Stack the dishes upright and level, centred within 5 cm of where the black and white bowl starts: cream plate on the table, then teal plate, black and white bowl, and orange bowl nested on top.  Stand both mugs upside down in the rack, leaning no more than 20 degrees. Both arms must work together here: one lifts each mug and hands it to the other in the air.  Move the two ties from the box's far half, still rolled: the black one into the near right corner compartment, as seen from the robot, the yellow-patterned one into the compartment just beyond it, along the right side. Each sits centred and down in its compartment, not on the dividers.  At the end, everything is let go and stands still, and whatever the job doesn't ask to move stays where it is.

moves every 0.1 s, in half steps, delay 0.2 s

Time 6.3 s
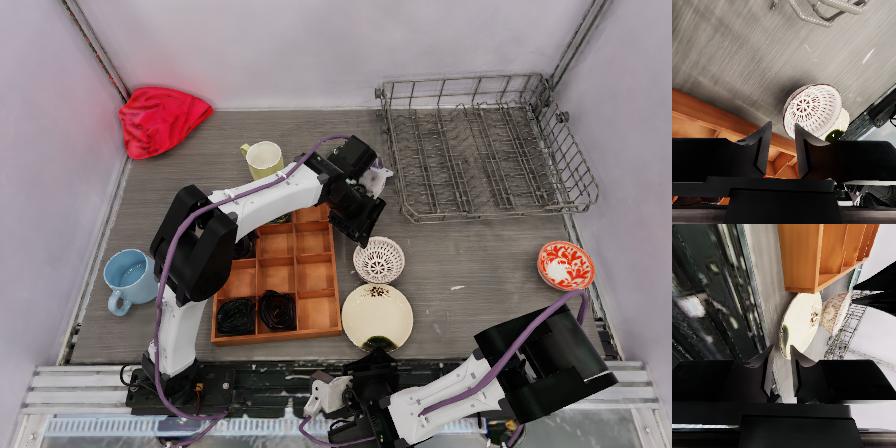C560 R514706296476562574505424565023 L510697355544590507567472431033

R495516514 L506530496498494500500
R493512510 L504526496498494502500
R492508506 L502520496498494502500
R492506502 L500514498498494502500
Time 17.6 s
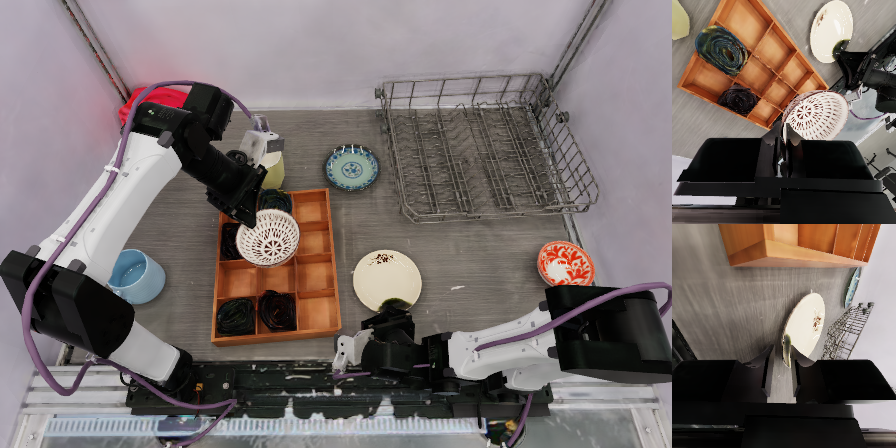C560 R521708317464563569498425567022 L459659345544589507569471433004

R500500500500502500478
R500500500500502500486
hold
hold
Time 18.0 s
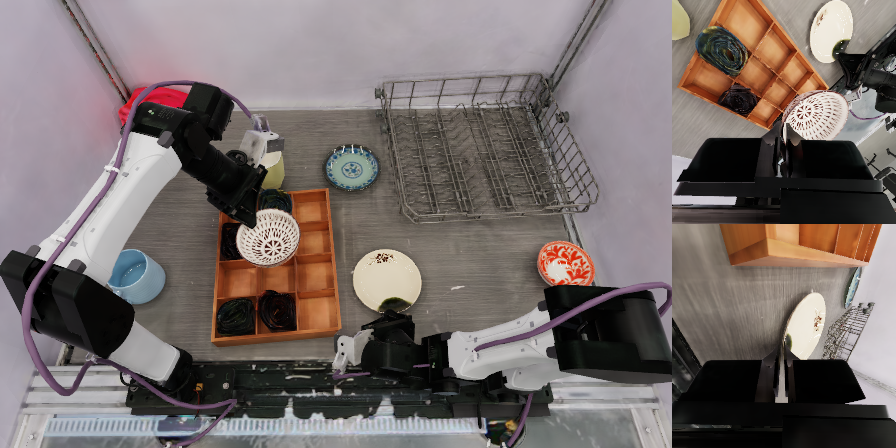C560 R521709317464563569498425567003 L459659345544589507569471433004

hold
hold
hold
hold
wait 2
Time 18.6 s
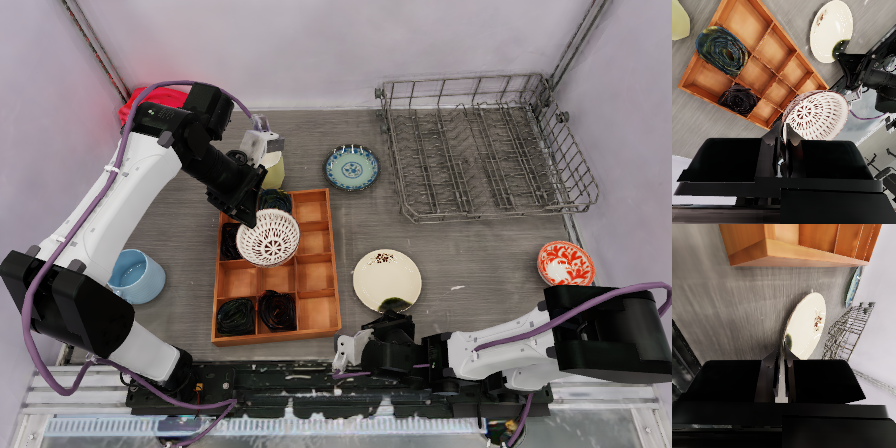C560 R521709317464563569498426567003 L459659345544589508569471433004

hold
R500484500
R500470500
R497456508
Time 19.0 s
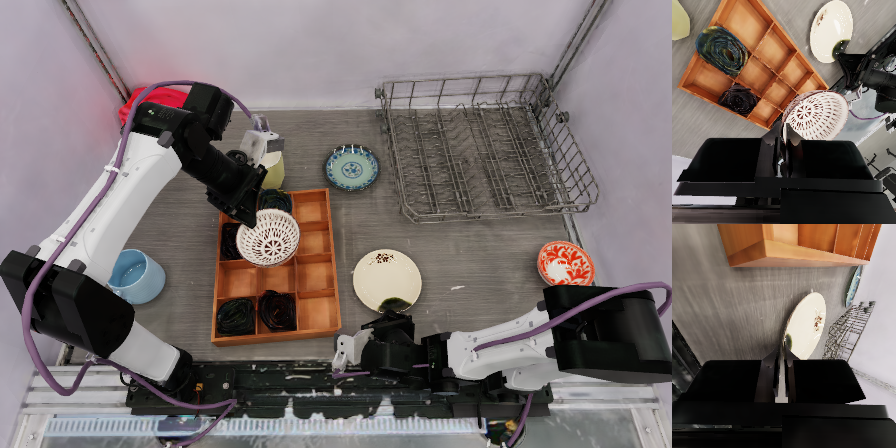C560 R521709317464563569499426567003 L459659345544589508569471433004

R489444517
R480452531
R478466539
R480482539504494500498
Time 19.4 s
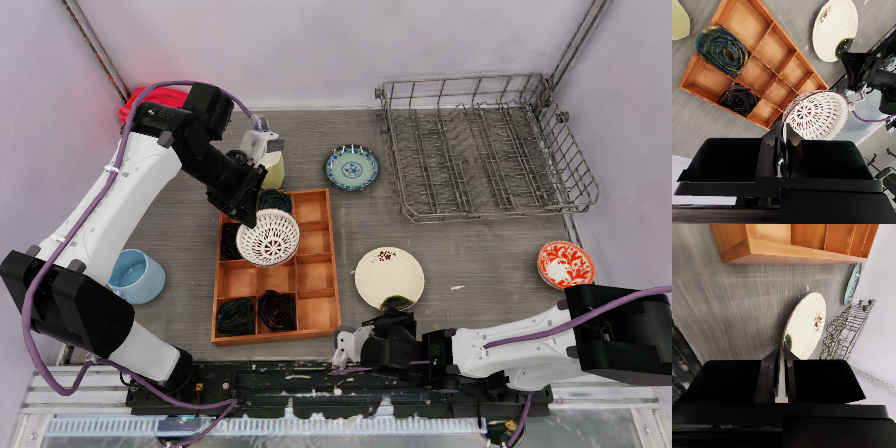C560 R522705318466564569499427568003 L459659345544589508569471433004

R476484534504492502498
R466482528504492506498
R461484522505492510498
R461486518507492512498
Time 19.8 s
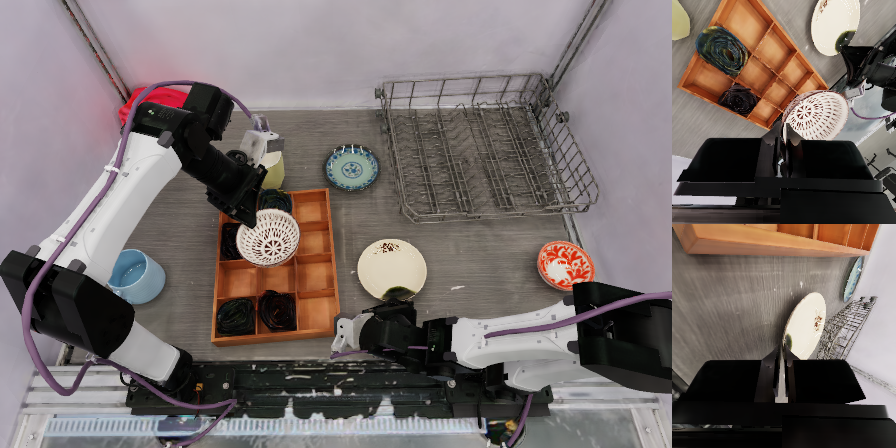C560 R523705323470566568497428569003 L459659345544589508569471433004

R465490516507492512498
R467492516507494512498
R471490516507496512498
R475488514507496512498
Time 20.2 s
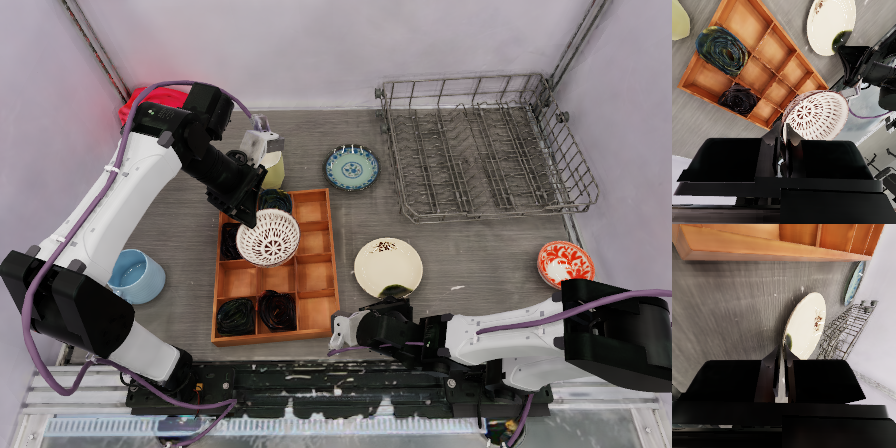C560 R522706324469567568496428569003 L459659345544589508569471433004

R479484511507496512498
R479482511507496512498
R481482509507496510498
R483484509507496510498
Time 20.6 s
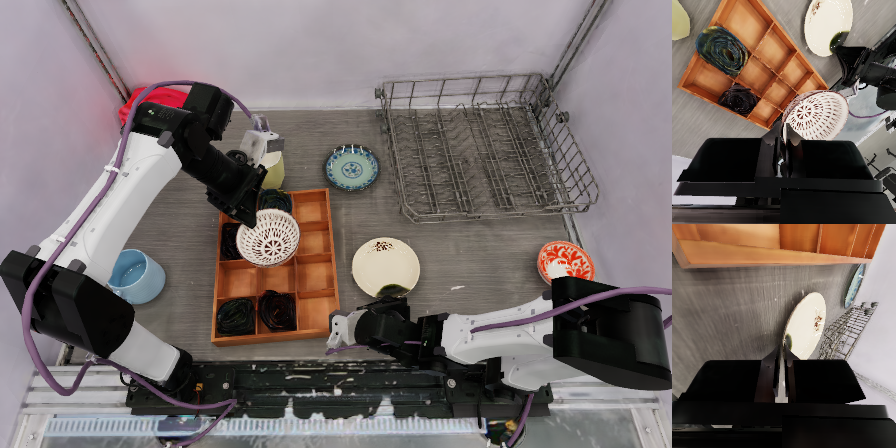C560 R521707325469567567496428569003 L459659345544589508569471433004

R485484509507496510498
R488488507504498508498
R494492504504500506498
hold
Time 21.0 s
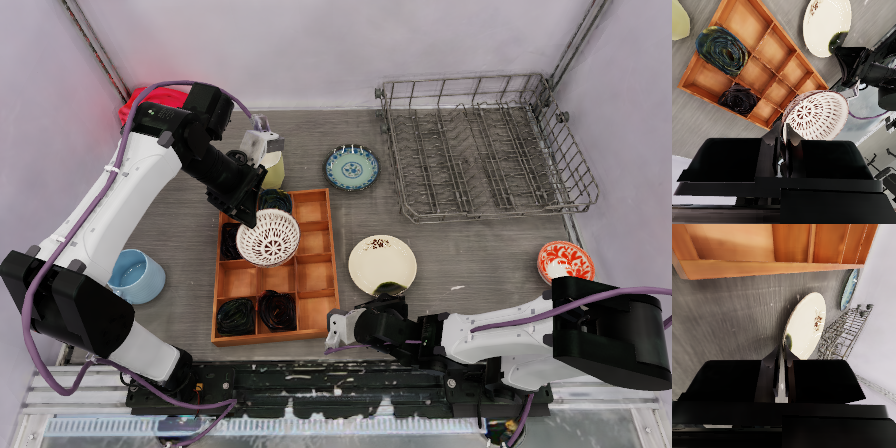C560 R519705326466565568497427568003 L459659345544589508569471433004

hold
R504498498
hold
hold
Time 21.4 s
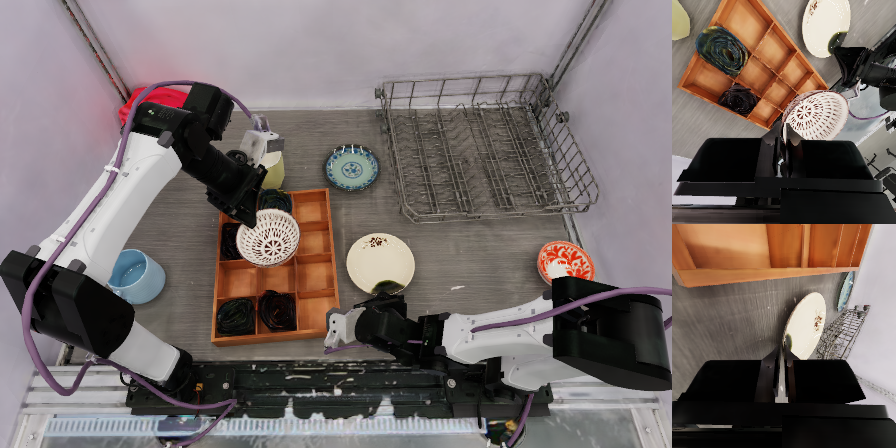C560 R518705326464563569498426567003 L459659345544589508569471433004

hold
R504502500
R504502500
R504508500500500500498
R502514498498500502498
R502514498
R496514498
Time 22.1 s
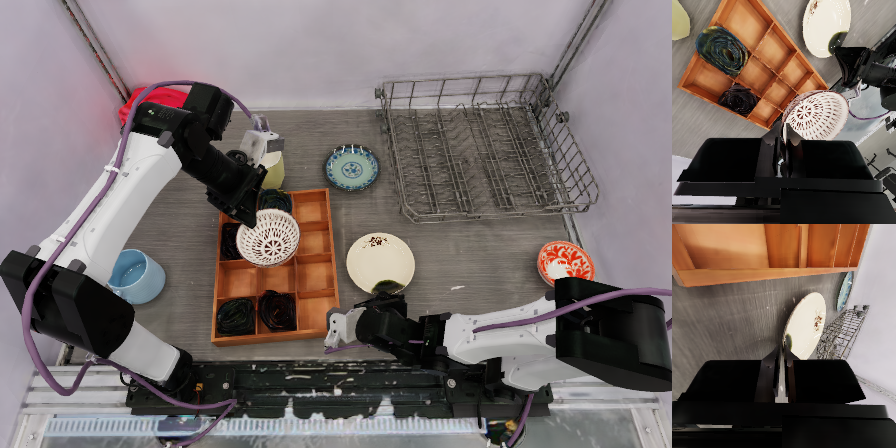C560 R518705326464563569499426567003 L459659345544589508569471433004

R494516498
R494520498
R496516498
R494510500
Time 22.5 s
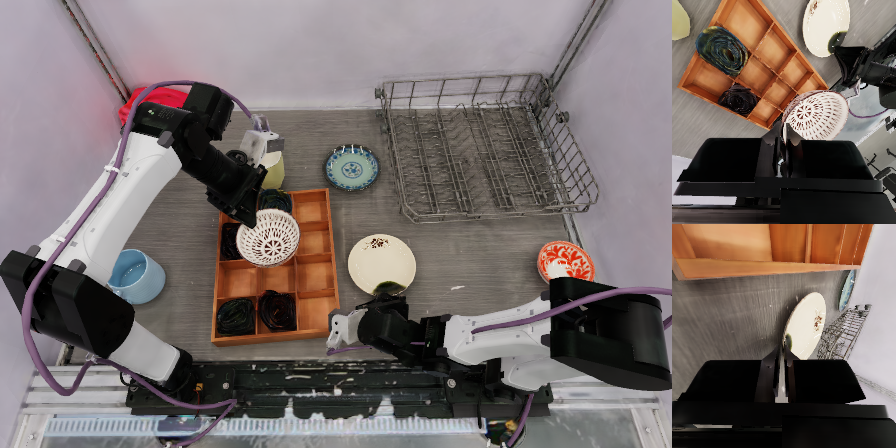C560 R519706326464563569499426567003 L459659345544589508569471433004

R492504501
R492504501
R494506498
R494506498
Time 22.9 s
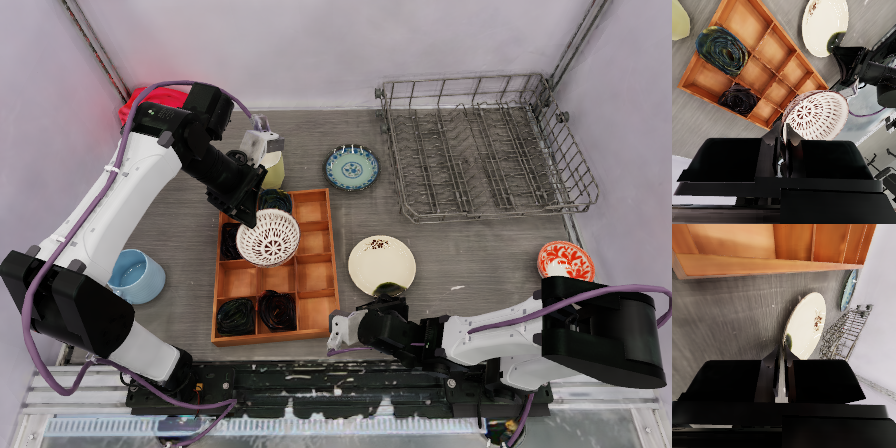C560 R519707326464563569499426567003 L459659345544589508569471433004

R496506498
R496504498
hold
hold
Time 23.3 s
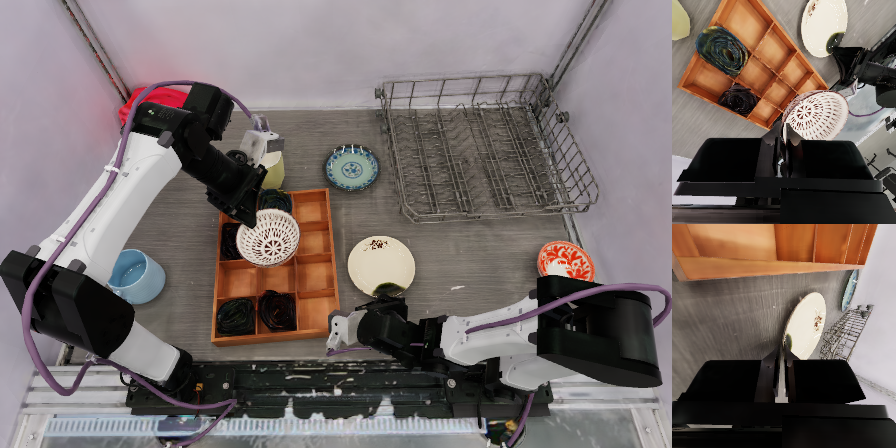C560 R519708326464563569499426567003 L459659345544589508569471433004

hold
hold
R500500498500500500514
R500500498500500498511
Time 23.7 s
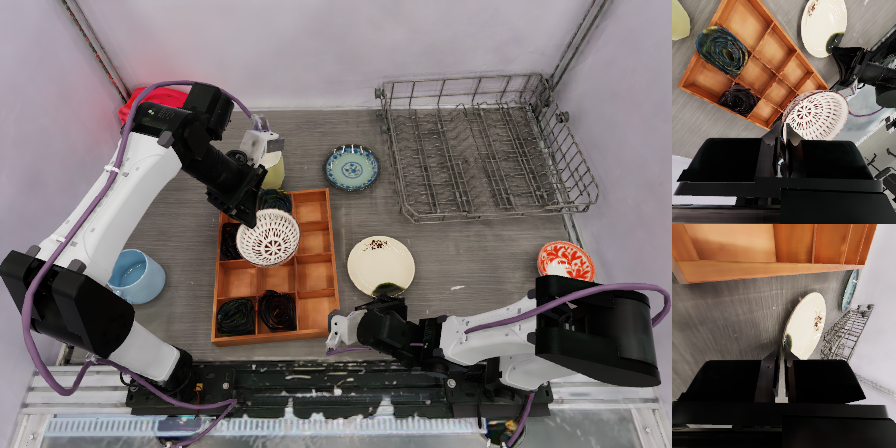C560 R518708326464563569500426567003 L459659345544589508569471433004

R500500500500500498509
hold
hold
hold
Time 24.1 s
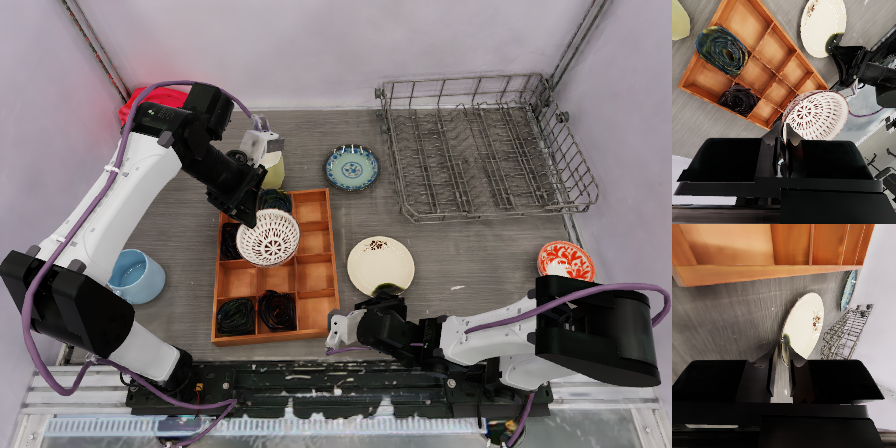C560 R518708326463562569500426567014 L459659345544589508569471433004

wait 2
R501488488
R501474478
R500450466
R503430460
R509428483498502502500
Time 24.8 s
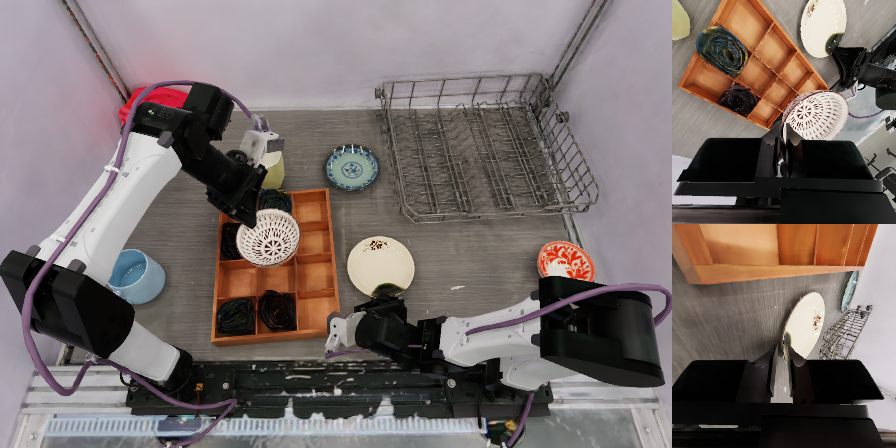C560 R518706324464563569498426567014 L459659345544589508569471433004

R517438509
R519466547496500492500
R514486571495494488500
R501498580493488490500
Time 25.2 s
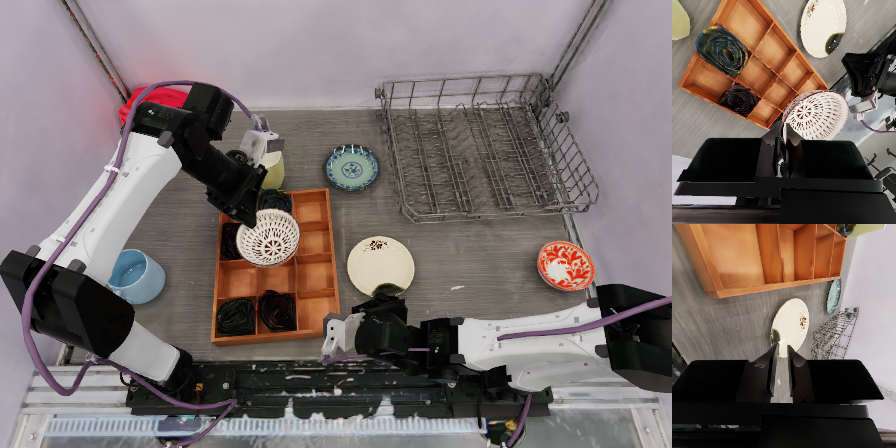C560 R516694322460561569502425567014 L459659345544589508569471433004

R483498581494480494500
R465496582496474500500
R457494587496472504500
R458492565499474508500
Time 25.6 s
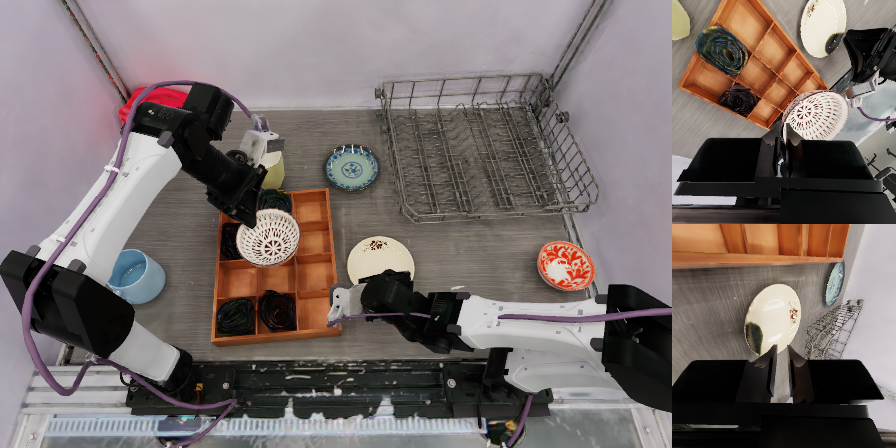C560 R521695335468566568498428569014 L459659345544589508569471433004

R456488567501474508500
R456486571501474510500
R461486589501476508500
R466486570501478510500
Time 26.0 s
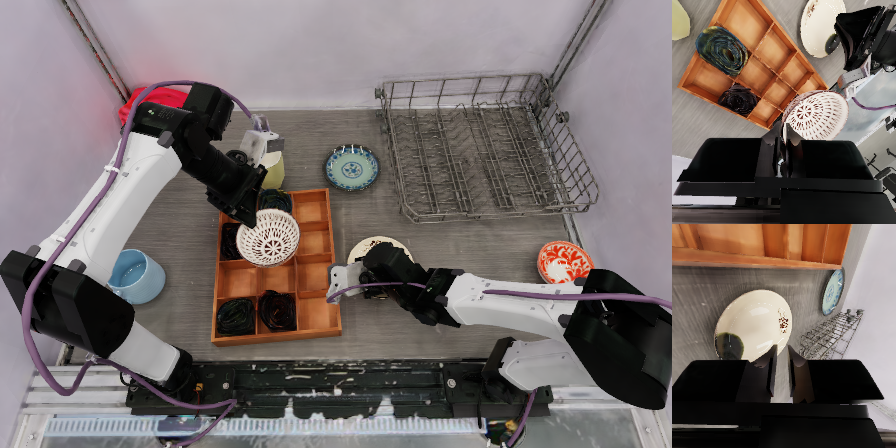C560 R519696346465568564493430571014 L459659345544589508569471433004

R464486568501476510500
R464488570501476508500
R465490588501476508500
R470490570502480508500
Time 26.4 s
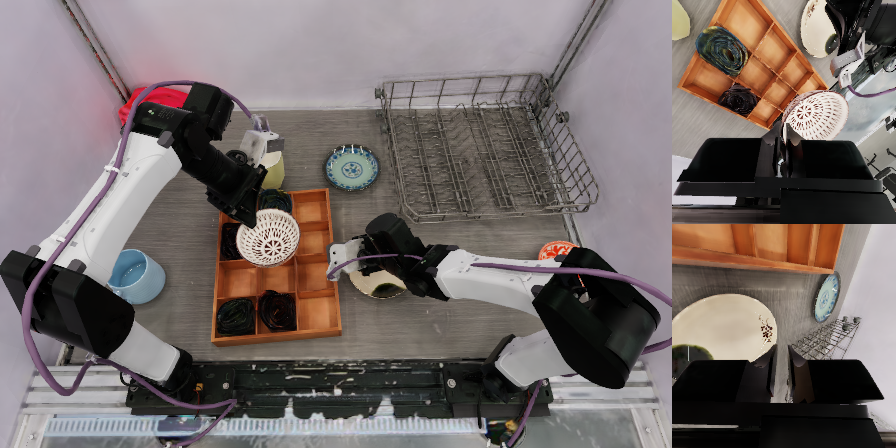C560 R517696357461569561490431572014 L459659345544589508569471433004

R470490568502478508500
R470490570501478508500
R469488588500478506500
R478492569498482506500
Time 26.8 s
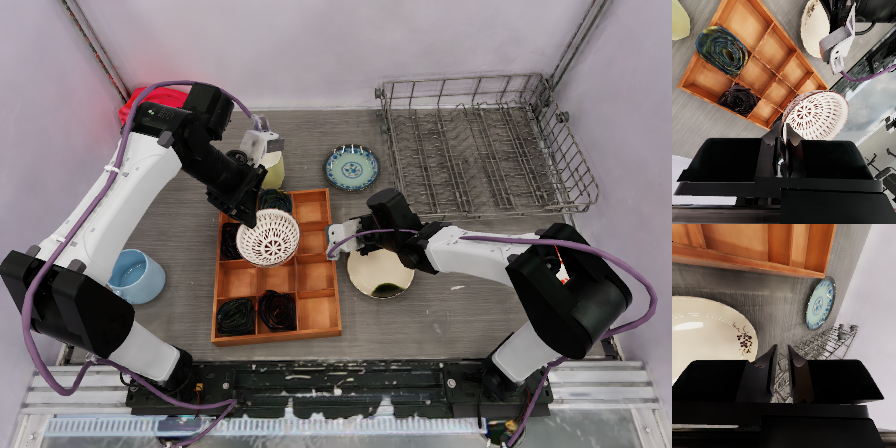C560 R515697369459570558486432572014 L459659345544589508569471433004

R481500553496482504500
R482506539496480502500
R483508541496482502500
R486508539496484502500
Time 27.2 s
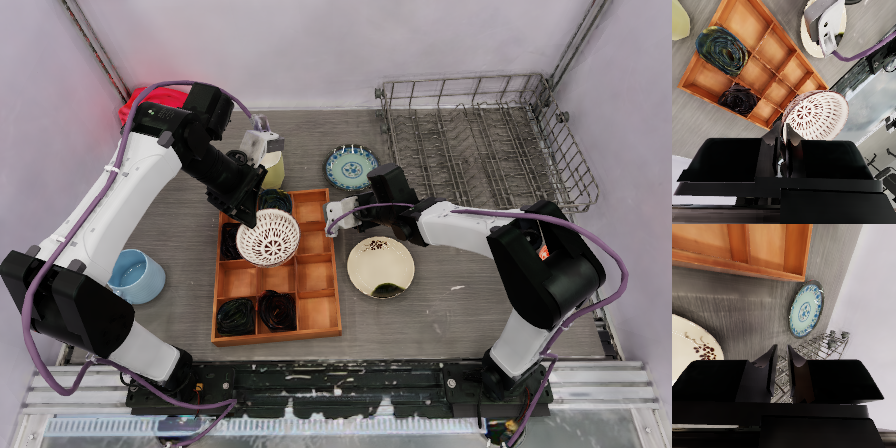C560 R513696381456569557484431571014 L459659345544589508569471433004

R488504531496486504500
R487502521496486504500
R489504515496488504500
R491510511496490504500
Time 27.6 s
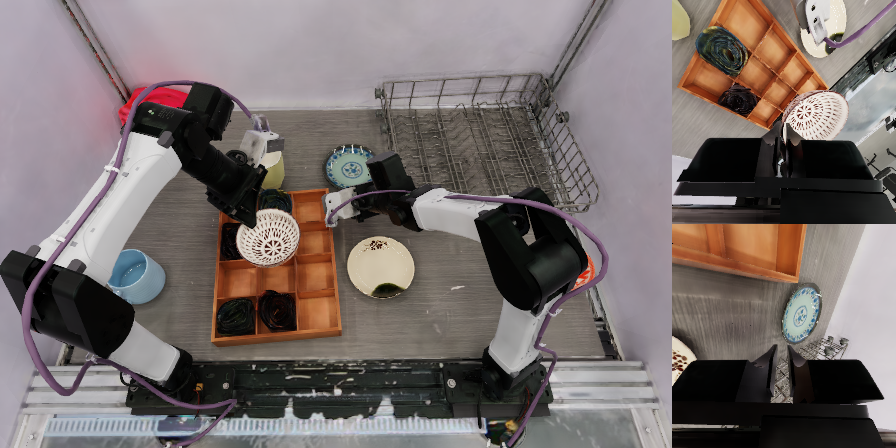C560 R512697387454570555481432571014 L459659345544589508569471433004

R491512509496492506500
R491514511498492506500
R491512513498492506500
R489504515500492506500
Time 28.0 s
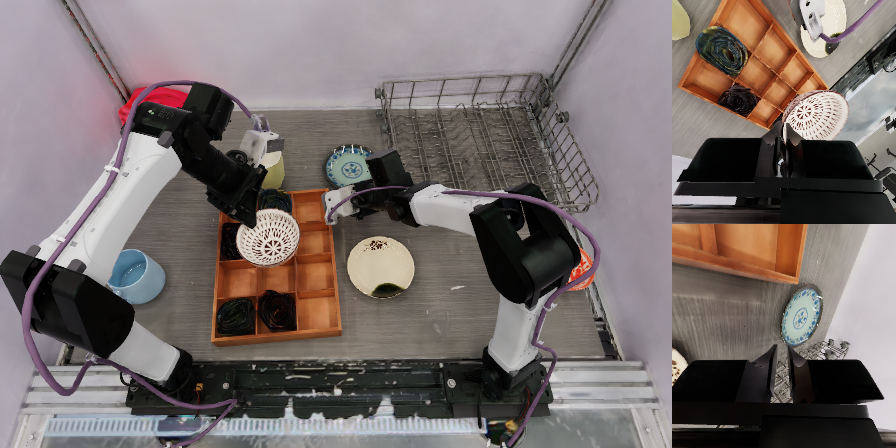C560 R512699389454571553480433572014 L459659345544589508569471433004

R487496515502492508500
R489490513502492508500
R489488509502494508500
R489488509502494508500
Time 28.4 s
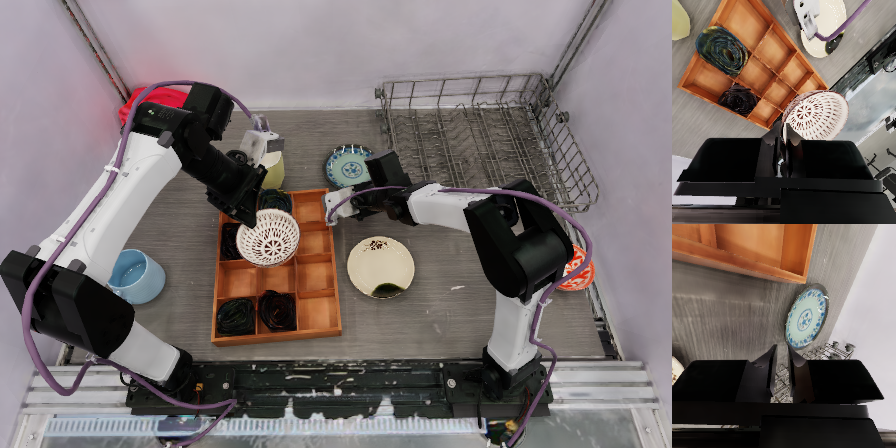C560 R512702389454572552479434572014 L459659345544589508569471433004

R491490509502494508500
R490492507502494508500
R492492506502494508500
R492492506502496506500
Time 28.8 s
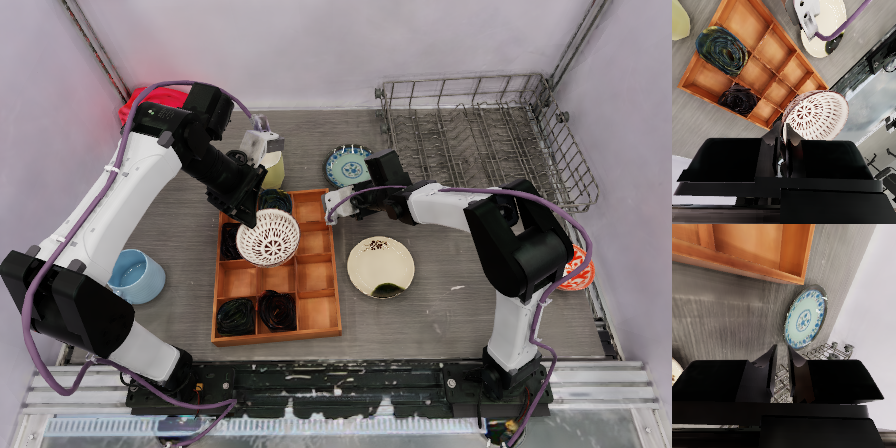C560 R511701390453572552479434572014 L459659345544589508569471433004

R494494504
R496498500
hold
hold
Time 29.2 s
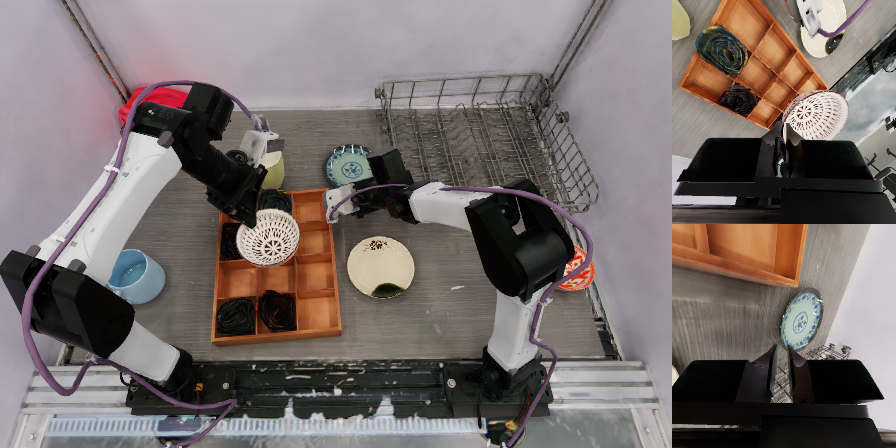C560 R510700391450570551479433571014 L459659345544589508569471433004

hold
R502502498
R502502498
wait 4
R500516504500500498509
R499530510500500498509
R499530510500500498507
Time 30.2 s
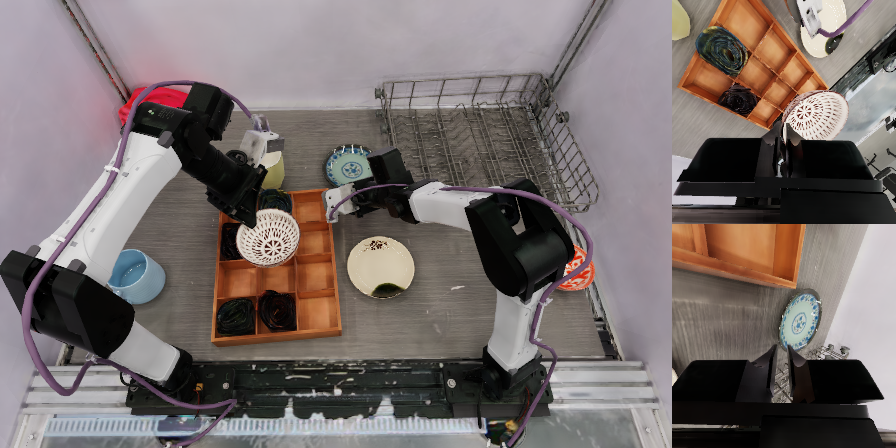C560 R510700391450569552479432571015 L459659345544589508569471433004

R497528516
R495516522
R494508526506500500500
R494506526506500500500
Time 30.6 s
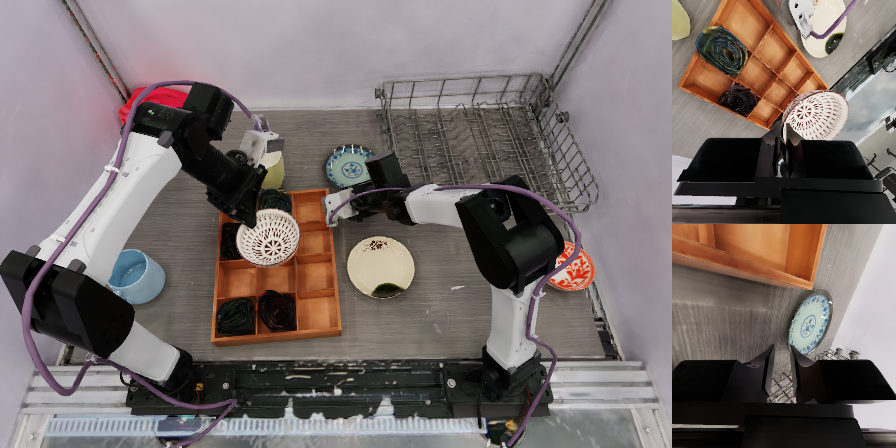C560 R510706391451572550478435572022 L459659345544589508569471433004

R496506524
R498504524506502502500
R498504524
R500506524
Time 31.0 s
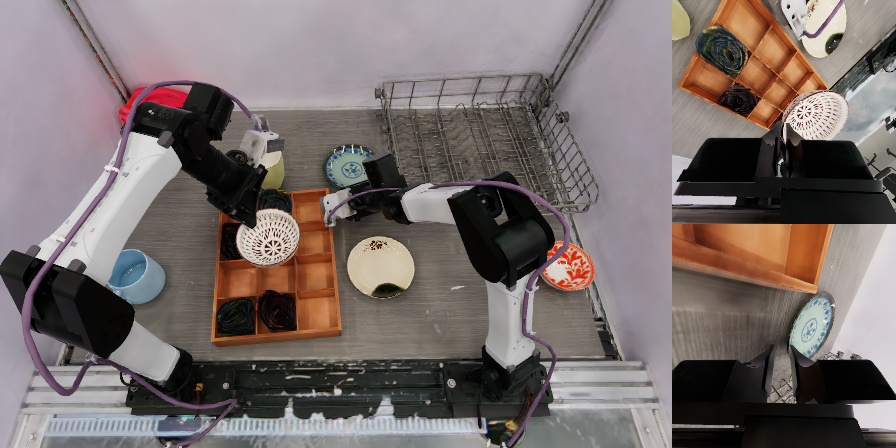C560 R509709393451572550477434572022 L459659345544589508569471433004

R499500522
R501498516
R503498510
R504498508
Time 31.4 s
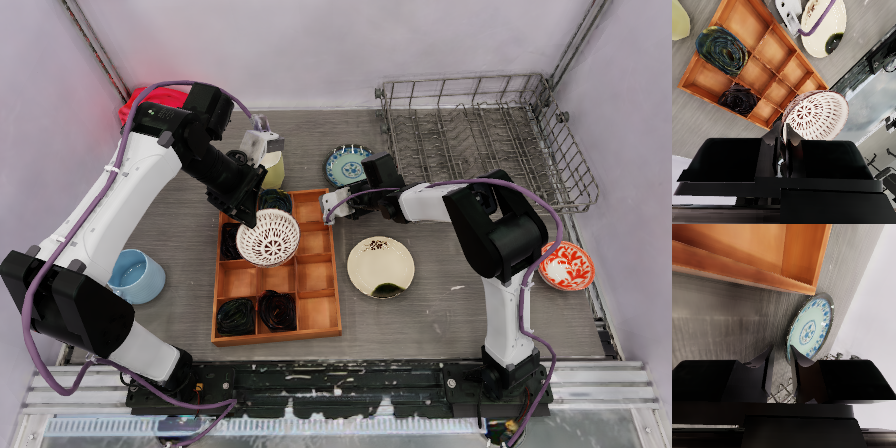C560 R508710395450570551478433571022 L459659345544589508569471433004

R504498508
R504500508
R502498508
R502498506
hold
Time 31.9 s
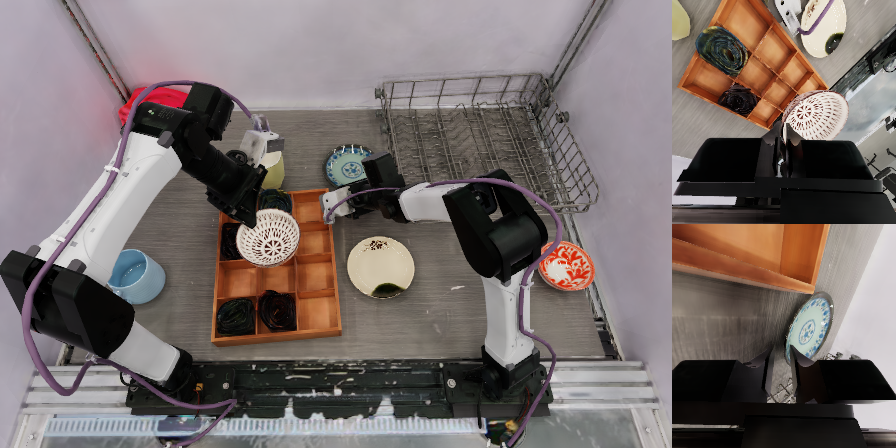C560 R508710396450570551478433571022 L459659345544589508569471433004

hold
hold
R500500500500500500478
R500500500500500500478
R500500500500500500486
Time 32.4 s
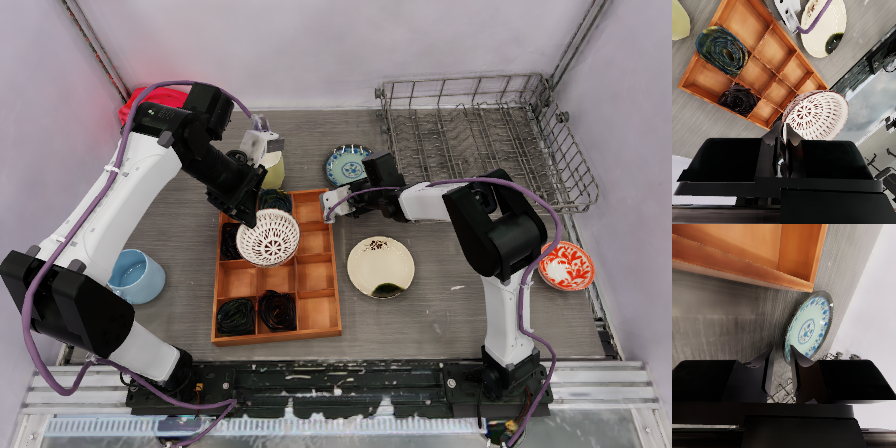C560 R509710396451570552478433571018 L459659345544589508569471433004

R502506494
R502506494
R504506494
R504506494
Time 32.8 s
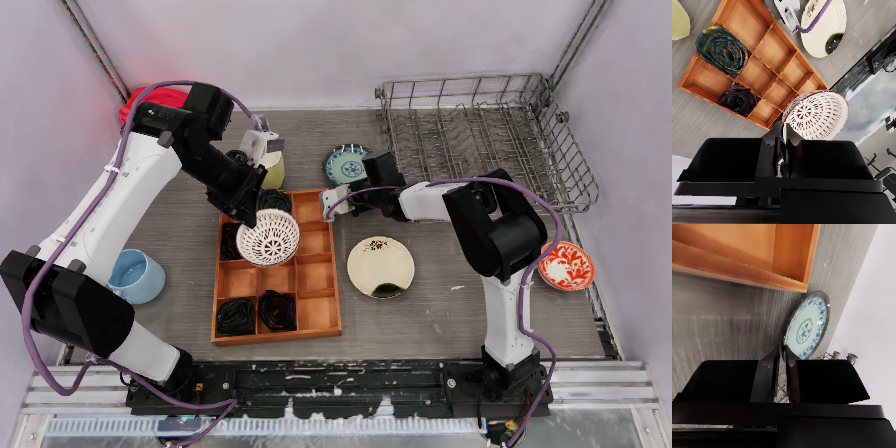C560 R508709397450569553479431570006 L459659345544589508569471433004

R504506494
R502506494
R502506494
R502506494
R502506494
R502490494
R502474494
R502452494
R504430494
R503394488
R501362486504502502496
R501340482508504503496
